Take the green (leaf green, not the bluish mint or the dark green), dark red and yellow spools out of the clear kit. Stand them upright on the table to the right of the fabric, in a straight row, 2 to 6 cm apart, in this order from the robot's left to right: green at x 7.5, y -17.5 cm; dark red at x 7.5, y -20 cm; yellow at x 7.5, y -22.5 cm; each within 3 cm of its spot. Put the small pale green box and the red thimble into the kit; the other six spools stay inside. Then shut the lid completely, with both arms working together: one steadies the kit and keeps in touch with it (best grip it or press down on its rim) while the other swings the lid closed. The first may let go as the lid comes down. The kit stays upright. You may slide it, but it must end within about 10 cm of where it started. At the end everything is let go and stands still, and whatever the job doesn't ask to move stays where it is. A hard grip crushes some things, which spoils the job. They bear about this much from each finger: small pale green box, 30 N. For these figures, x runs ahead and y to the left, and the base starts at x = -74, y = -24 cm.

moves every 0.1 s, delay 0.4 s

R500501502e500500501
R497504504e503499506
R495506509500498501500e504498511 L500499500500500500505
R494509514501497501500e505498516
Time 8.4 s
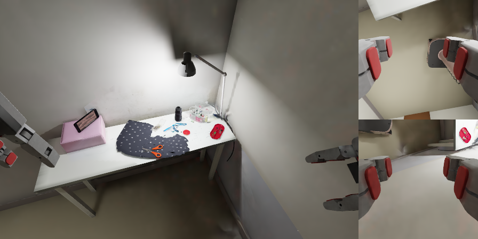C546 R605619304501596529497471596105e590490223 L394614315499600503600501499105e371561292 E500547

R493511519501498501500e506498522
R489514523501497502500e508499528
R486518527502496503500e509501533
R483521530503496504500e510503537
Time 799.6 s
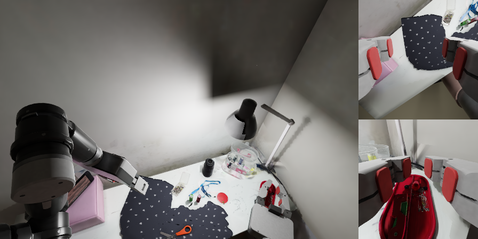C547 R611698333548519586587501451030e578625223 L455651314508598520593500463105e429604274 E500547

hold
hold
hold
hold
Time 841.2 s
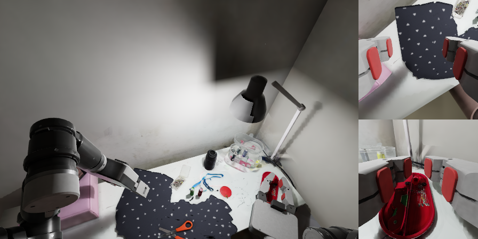C546 R611681334546512588589501454030e584617264 L460658313507598521593501464106e428608272 E500547

Re499502506
Re499502506
Re499502506
Re499502506
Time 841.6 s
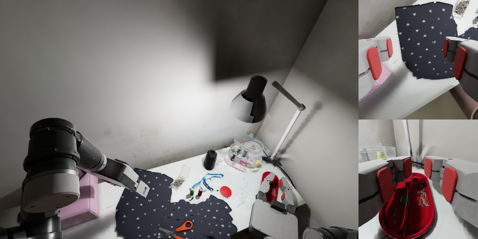C546 R611681334546512588589501454030e584617264 L460658313507598521593501464105e428608272 E500547

Re499502506
Re499502506
Re499502506
Re499502506
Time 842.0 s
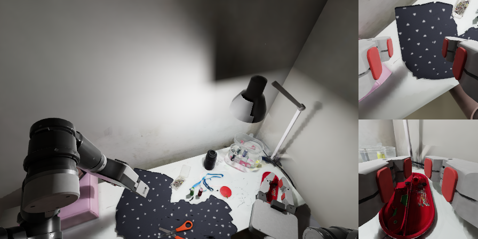C546 R611681334546512588589501454030e584617263 L460658313507598521593501464105e428608272 E500547

Re499502506
Re499502506
Re499502506
Re499502506
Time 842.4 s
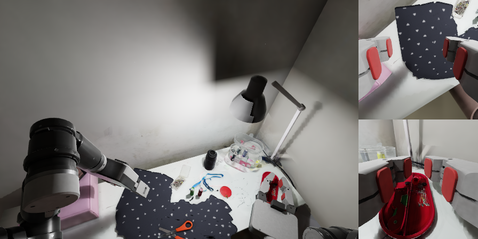C546 R611681334546512588589501454030e584617263 L460658313507598521593501464106e428608272 E500547

Re499502506
Re499502506
Re499502506
Re499502506
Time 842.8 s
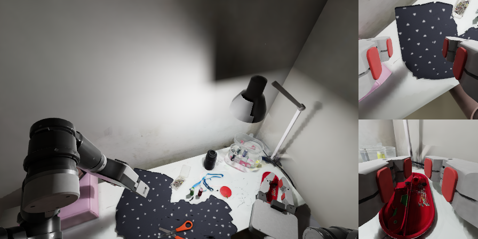C546 R611681334546512588589501454030e584617263 L460658313507598521593501464104e428608272 E500547

Re499502506
Re499502506
Re499502506
Re499502506
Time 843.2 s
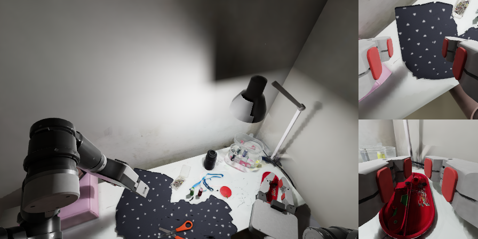C546 R611681334546512588589501454030e584617263 L460658313507598521593501464105e428608272 E500547

Re499502506
Re499502506
Re499502506
Re499502506
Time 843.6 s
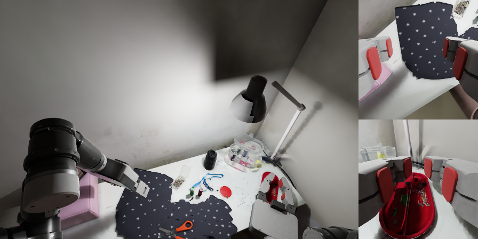C546 R611681334546512588589501454030e584617263 L460658313507598521593501464106e428608272 E500547

Re499502506
R500501500
R499502501
R499502501
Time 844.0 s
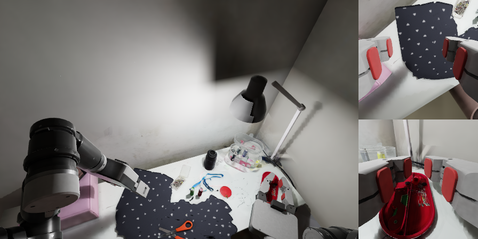C546 R611681334546512588589501454030e584617263 L460658313507598521593501464105e428608272 E500547

R499502501
R499502500
R499502500
R499502501
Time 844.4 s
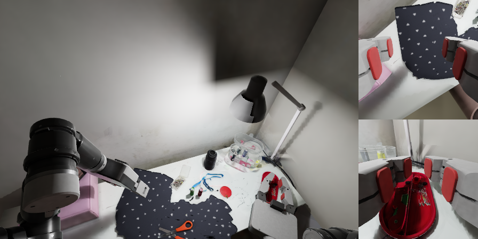C546 R611681334546512588589501454030e584617263 L460658313507598521593501464104e428608272 E500547

hold
R500501500
R500502500
R500502500
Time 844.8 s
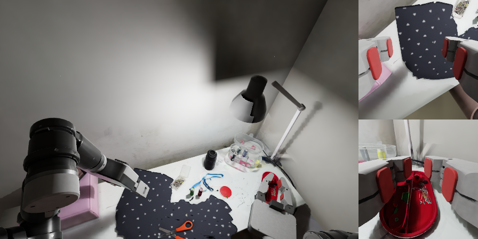C546 R611682334546512588589501454030e584618262 L460658313507598521593501464105e428608272 E500547

R500502500
R500502500
hold
hold
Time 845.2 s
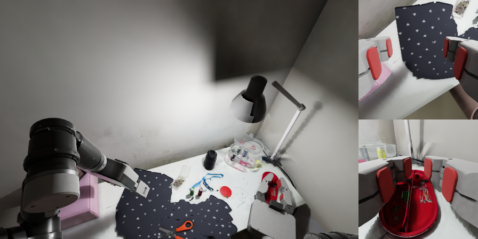C546 R611683334546512588589501454030e584618261 L460658313507598521593501464105e428608272 E500547

hold
hold
hold
hold
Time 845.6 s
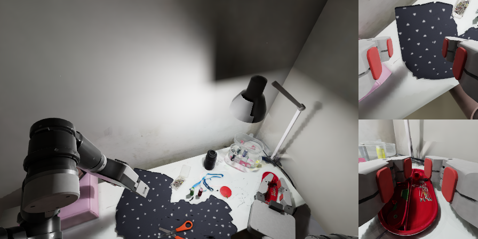C546 R611684334546511588589501454030e584619260 L460658313507598521593501464104e428608272 E500547

hold
hold
hold
hold
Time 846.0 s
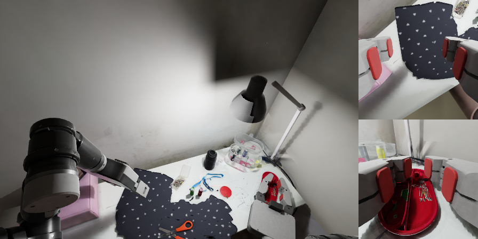C546 R611684334546511588589501454030e584619260 L460658313507598521593501464105e428608272 E500547

hold
hold
hold
hold
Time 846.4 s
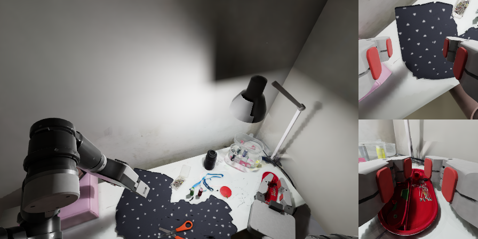C546 R611684334546511588589501454030e584619260 L460658313507598521593501464105e428608272 E500547

hold
hold
hold
hold
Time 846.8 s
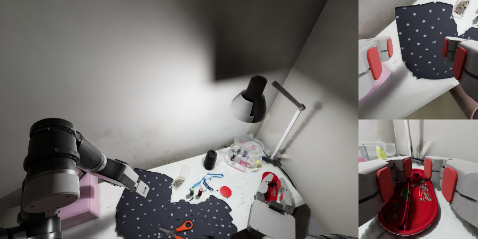C546 R611684334546511588589501454030e584619260 L460658313507598521593501464104e428608272 E500547

hold
hold
hold
hold
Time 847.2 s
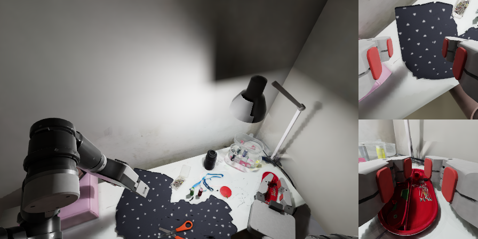C546 R611684334546511588589501454030e584619260 L460658313507598521593501464105e428608272 E500547

hold
hold
hold
hold
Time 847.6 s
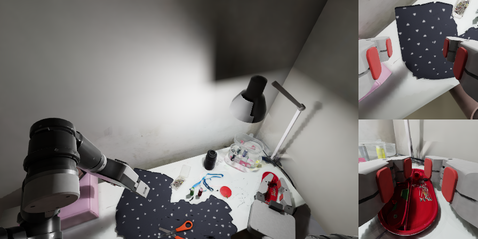C546 R611684334546511588589501454030e584619260 L460658313507598521593501464105e428608272 E500547

hold
hold
hold
hold
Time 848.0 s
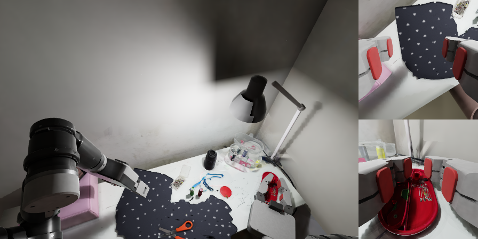C546 R611684334546511588589501454030e584619260 L460658313507598521593501464104e428608272 E500547

hold
hold
hold
hold
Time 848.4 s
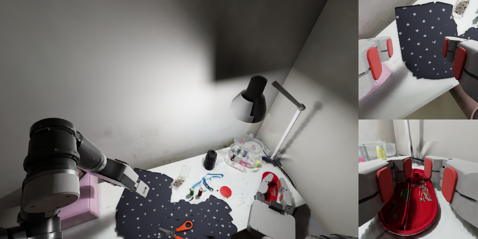C546 R611684334546511588589501454030e584619260 L460658313507598521593501464105e428608272 E500547

hold
hold
hold
hold
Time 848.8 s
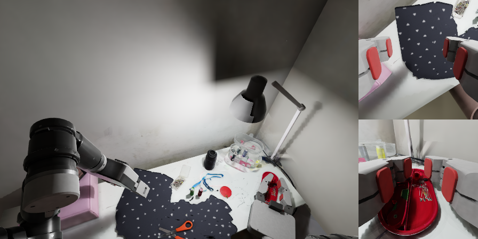C546 R611684334546511588589501454030e584619260 L460658313507598521593501464105e428608272 E500547

hold
hold
hold
hold
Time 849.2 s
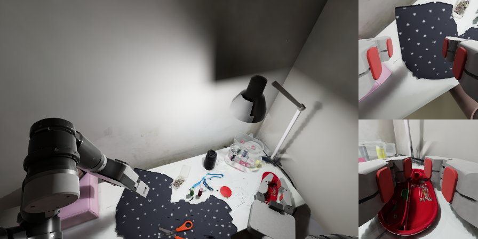C546 R611684334546511588589501454030e584619260 L460658313507598521593501464104e428608272 E500547

hold
hold
hold
hold
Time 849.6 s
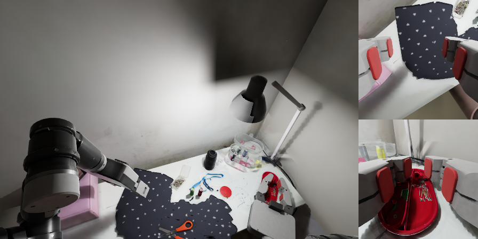C546 R611684334546511588589501454030e584619260 L460658313507598521593501464105e428608272 E500547

hold
hold
hold
hold
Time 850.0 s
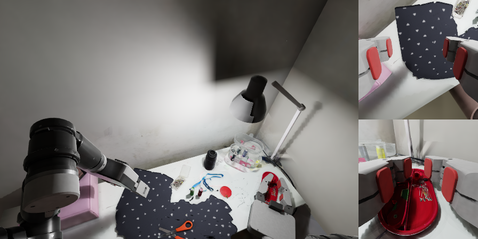C546 R611684334546511588589501454030e584619260 L460658313507598521593501464105e428608272 E500547

hold
hold
hold
hold
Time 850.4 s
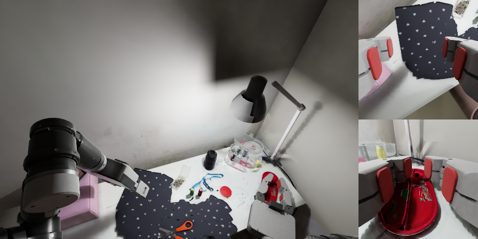C546 R611684334546511588589501454030e584619260 L460658313507598521593501464105e428608272 E500547

hold
hold
hold
hold
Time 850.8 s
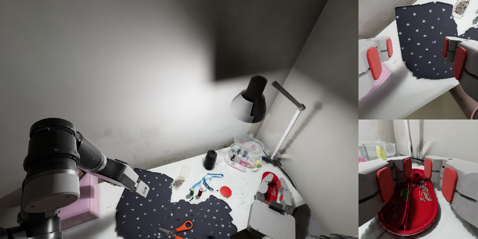C546 R611684334546511588589501454030e584619260 L460658313507598521593501464106e428608272 E500547

hold
hold
hold
hold
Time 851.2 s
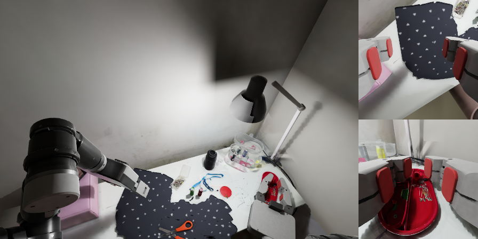C546 R611684334546511588589501454030e584619260 L460658313507598521593501464105e428608272 E500547

hold
hold
hold
hold
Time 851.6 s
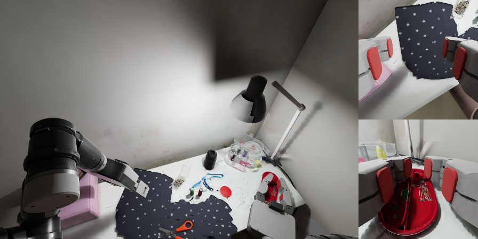C546 R611684334546511588589501454030e584619260 L460658313507598521593501464105e428608272 E500547

hold
hold
hold
hold
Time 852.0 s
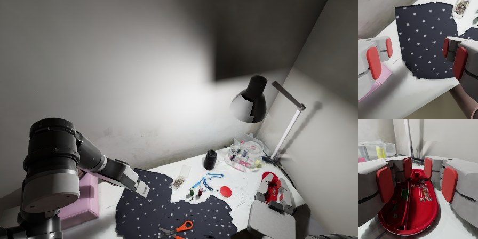C546 R611684334546511588589501454030e584619260 L460658313507598521593501464105e428608272 E500547

hold
hold
hold
hold
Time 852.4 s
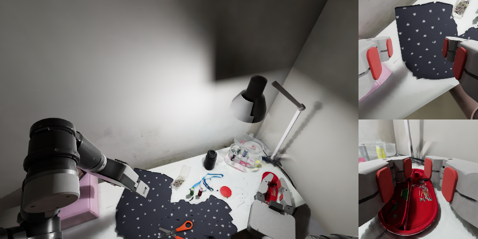C546 R611684334546511588589501454030e584619260 L460658313507598521593501464104e428608272 E500547

hold
hold
hold
hold
